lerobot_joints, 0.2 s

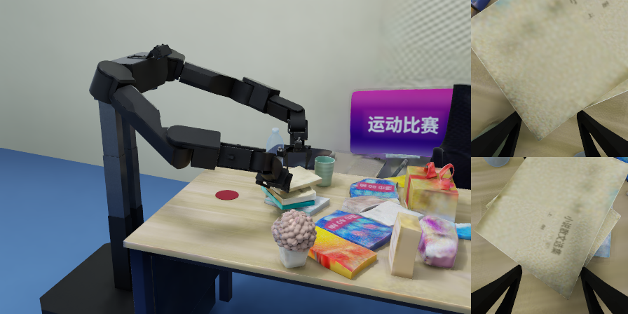R joints -63 20 72 -47 -51 53 34, 564 -64 100, 12 60 -79, 98 -19 0, 72. L joints 69 -21 -77 42 58 -52 -51, 586 127 104, 10 -33 -94, -96 -27 0, 65. Camera 977 -1674 820, -31 88 -34, 94 34 0
{"right_j1.pos": -63.1, "right_j2.pos": 20.1, "right_j3.pos": 71.6, "right_j4.pos": -47.2, "right_j5.pos": -51.3, "right_j6.pos": 52.5, "right_j7.pos": 34.3, "right_grip.pos": 72, "left_j1.pos": 68.6, "left_j2.pos": -21.0, "left_j3.pos": -77.1, "left_j4.pos": 42.0, "left_j5.pos": 57.6, "left_j6.pos": -52.1, "left_j7.pos": -50.5, "left_grip.pos": 65}

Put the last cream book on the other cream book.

{"right_j1.pos": -62.9, "right_j2.pos": 19.1, "right_j3.pos": 71.9, "right_j4.pos": -46.1, "right_j5.pos": -49.9, "right_j6.pos": 53.3, "right_j7.pos": 32.1, "right_grip.pos": 69, "left_j1.pos": 68.5, "left_j2.pos": -20.2, "left_j3.pos": -76.8, "left_j4.pos": 41.7, "left_j5.pos": 57.0, "left_j6.pos": -52.6, "left_j7.pos": -48.8, "left_grip.pos": 63}
